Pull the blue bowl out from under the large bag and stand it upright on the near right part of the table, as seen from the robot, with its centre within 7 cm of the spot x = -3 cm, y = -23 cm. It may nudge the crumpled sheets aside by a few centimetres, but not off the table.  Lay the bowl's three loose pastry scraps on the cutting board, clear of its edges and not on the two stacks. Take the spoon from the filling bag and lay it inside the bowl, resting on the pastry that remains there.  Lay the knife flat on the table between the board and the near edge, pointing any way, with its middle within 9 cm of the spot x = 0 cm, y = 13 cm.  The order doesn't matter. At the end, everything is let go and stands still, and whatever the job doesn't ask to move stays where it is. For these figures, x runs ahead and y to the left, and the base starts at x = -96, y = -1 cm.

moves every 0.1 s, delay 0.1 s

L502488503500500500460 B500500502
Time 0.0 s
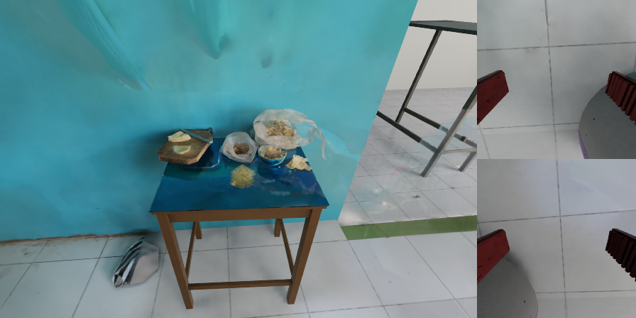C535 R598755263497597524600503501093e609641164 L407753240502598522600498502081e401631145 E500535

R503500502 L502477506500500501460
R503499503 L505463510500500501460
R501499502 L507453512500501500461
R501500502 L508450514500501500479
R502500501 L508450513499500501494
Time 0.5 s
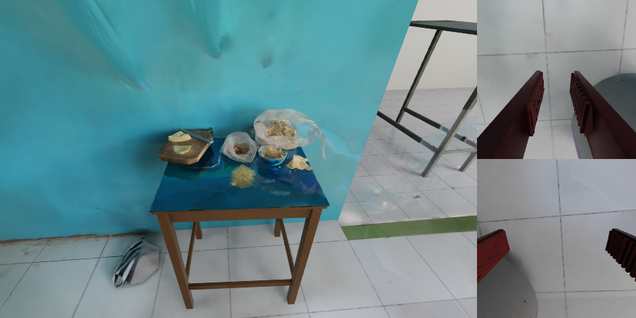C535 R598755263497597523600503501093e609641164 L411733245502598522600497502020e402630143 E500535

R501499501 L503472507
L499495501
L498501500
L497501500
L497501500
L497501500
L498500500
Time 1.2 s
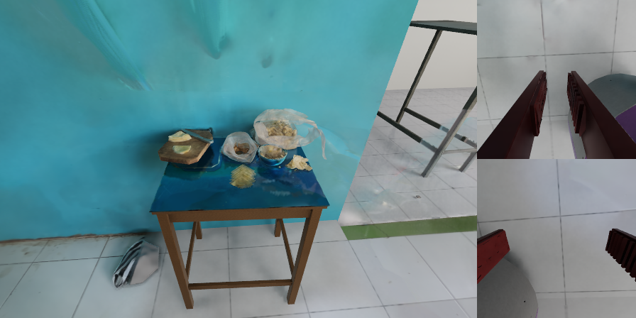C535 R598755263497597523600503501093e609641164 L413726247502598521600497502018e403630143 E500535

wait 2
L501500503501501500500e499501501
L507497512502502498500e498505507
L515494525502504497500e497511516
L524490537504506496500e495516526
L530484548505508495500e493519533
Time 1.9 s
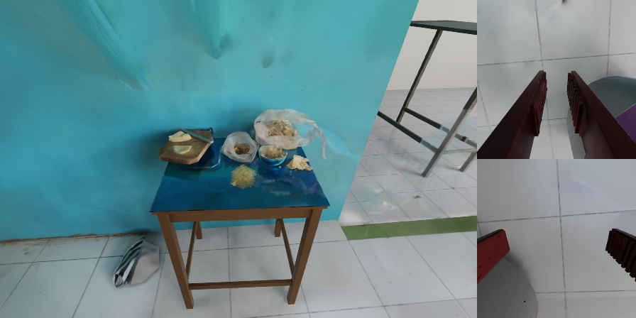C535 R598755263497597523600503501093e609641164 L418724257507597525600494496018e401634151 E500535

L536479556506510494500e492521542
L540473561507512494500e491521549
L543466565508515495500e490520557
L545459566508517496500e489517564
L546453566509518496500e488513571
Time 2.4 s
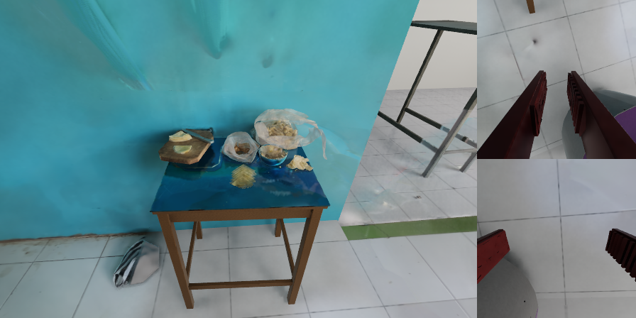C535 R598755263497597523600503501093e609641164 L441708288524591532594486470018e396643177 E500535

L545448564509520497500e488507575
L542444558509521500500e488501579
L538441553509522502500e487493581
L533438549509523503500e486484583
L528438542509522505500e486476581
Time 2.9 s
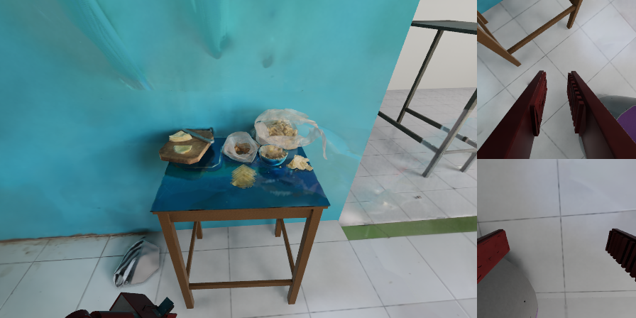C535 R598755263497597523600503501093e609641164 L463678317538586533573493432018e389641218 E500535

L521439537509521508500e487468578
L515439533508521510500e487460576
L507442528507520512500e487453570
L500443525507518513500e487448563
L494445522507516513500e488444555
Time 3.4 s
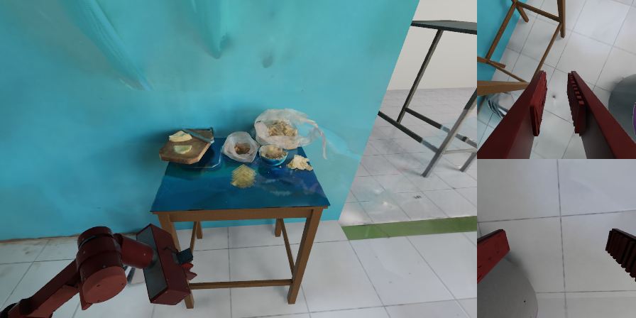C535 R598755263497597523600503501093e609641164 L470648332534589530540515410018e382621256 E500535

L488447520506515514500e488442548
L484449517504513514500e490440541
L481450514504510513500e490440534
L479451512504508513500e490442527
L478456510503507512500e492446521
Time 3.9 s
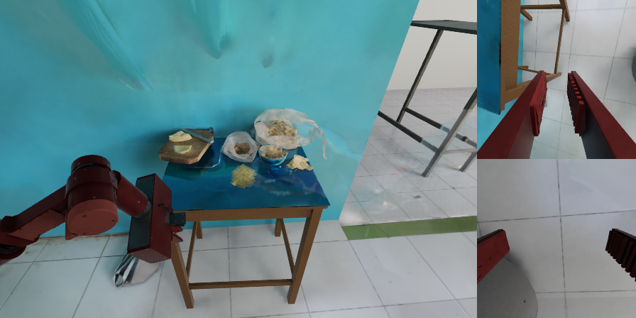C535 R598755264497597523600503501093e609641164 L461622340517593531513529405018e376591277 E500535

L479460508502506511500e493451515
L480464505502504510500e494456511
L483469503501503508500e495463507
L486475502501502506500e496471504
L490481502501501504500e497479502
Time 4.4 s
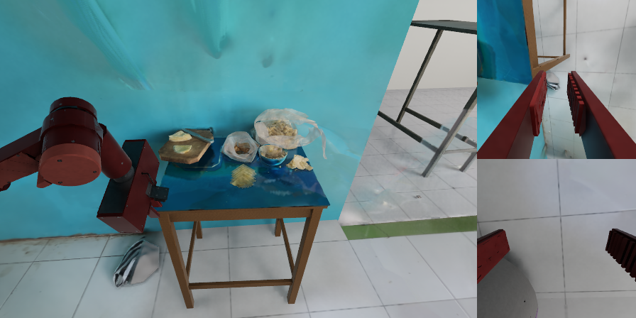C535 R598755264497597523600503501093e609641164 L452605342503594533500533406018e373570284 E500535

L494490501e498488501
L498496500e499496500
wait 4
B505499497
B510498494
B515497492
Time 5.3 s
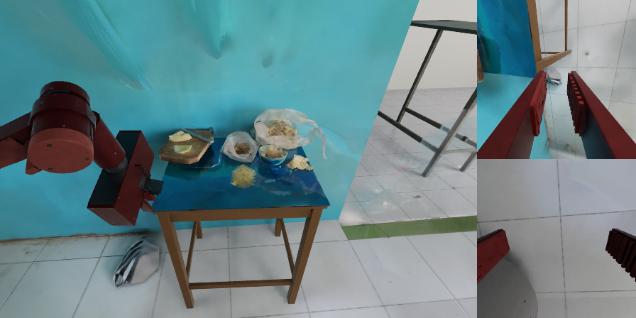C535 R598755264497597523600503501093e609641165 L450602343502594533499533406018e373565285 E500535

B518495491
B519495490
B519494490
B519494490
B519494490
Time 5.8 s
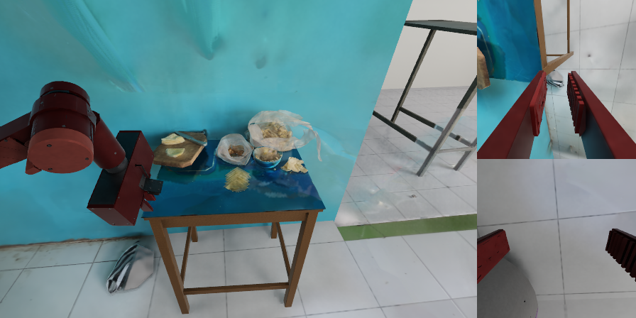C535 R597754269497597523600503500093e607640169 L450602349502594533498533406018e372564291 E500535

B519495490
B519495489
B519495489
B519495489
B519494490
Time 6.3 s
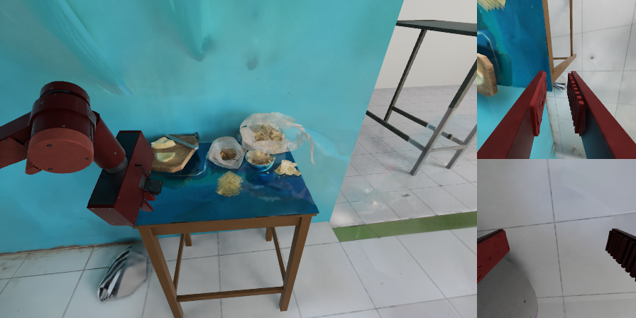C535 R595751266497597523600503500093e605636166 L447598346502594533498533406018e369561288 E500535

B519494490
B520494490
B520495489
B520495489
B519495489
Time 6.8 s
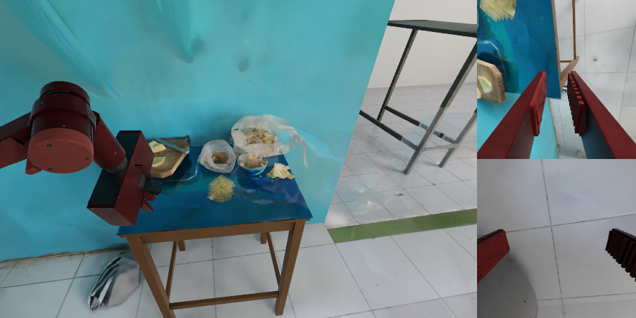C535 R597750266497597523600503501093e607635166 L448597344502594533499533406018e371560286 E500535

B519495489
B519494490
B519494490
B519494490
B519495490
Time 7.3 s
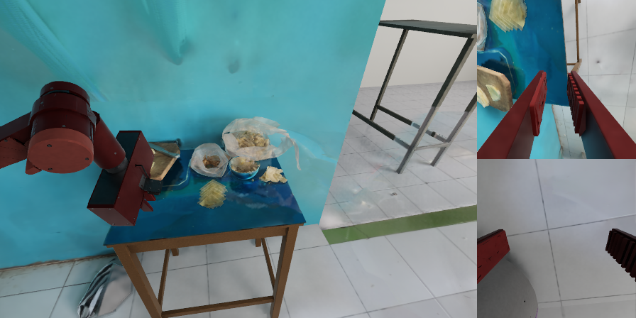C535 R596752264497597523600503500093e605637164 L448599345502594533498533406018e370562287 E500535

B519495490
B519495489
B520495490
B520495489
B520495489
